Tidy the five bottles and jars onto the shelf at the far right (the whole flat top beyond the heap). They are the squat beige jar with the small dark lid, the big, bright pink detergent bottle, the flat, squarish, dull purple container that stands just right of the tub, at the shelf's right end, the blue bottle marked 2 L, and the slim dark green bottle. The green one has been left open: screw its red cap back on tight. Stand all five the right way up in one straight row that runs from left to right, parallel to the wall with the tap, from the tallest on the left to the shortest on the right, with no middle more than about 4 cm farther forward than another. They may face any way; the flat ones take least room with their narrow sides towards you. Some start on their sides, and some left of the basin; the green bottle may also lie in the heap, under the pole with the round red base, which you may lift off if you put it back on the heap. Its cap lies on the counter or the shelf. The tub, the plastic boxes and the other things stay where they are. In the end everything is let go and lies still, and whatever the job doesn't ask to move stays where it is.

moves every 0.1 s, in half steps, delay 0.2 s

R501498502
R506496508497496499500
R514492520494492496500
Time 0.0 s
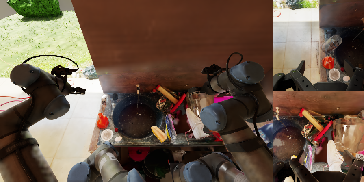C549 R583630357499589546600500502088 L405627356498587549600502500088

R524488533491488495500
R533486542489484494500
R544486552487480495500
R557486560485478496500
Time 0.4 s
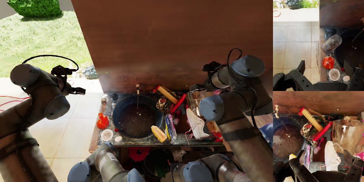C549 R586629361499590543600498507088 L405627356498587549600502500088

R569492567486476498500
R584496571489476501500
R597502574490474502500
R611508572494474505500
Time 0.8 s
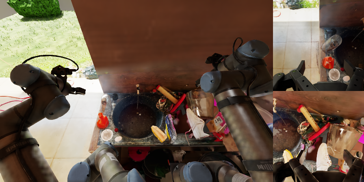C549 R597627372495594534598497522088 L405627356498587549600502500088

R620514567494474507500
R627520560499476507500
R628524551500478509500
R624526539503480507500
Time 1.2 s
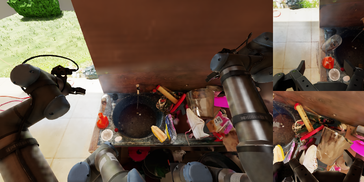C549 R617629385487595529593501537088 L405627356498587549600502500088

R616526530503484507500
R598524520504488505500
R576520515504490505500
R548512508504494503500
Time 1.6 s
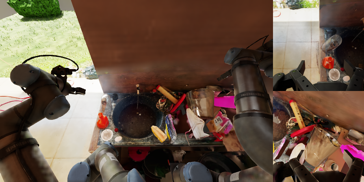C549 R637633391480594529588504548088 L405627356498587549600502500088

R521504503
R504502500
hold
hold
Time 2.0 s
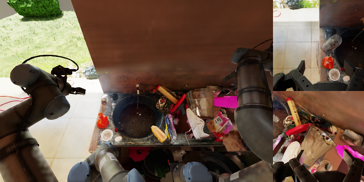C549 R647635393477593529586505551088 L405627356498587549600502500088

hold
R511518499
R540568492504494503500
R578636477507490506500
R604696453511484508500
R608728425514484507500
